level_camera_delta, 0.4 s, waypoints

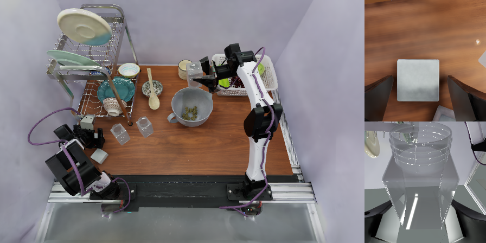R 54 604 551, -98 16 -16, 18 11 -98, 57. L -431 937 416, 9 70 71, 99 2 -14, 80. Camera 965, 1 88 48, 100 -1 0

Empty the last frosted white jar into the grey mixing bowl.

R501505500488499501459 L500500500500500500501
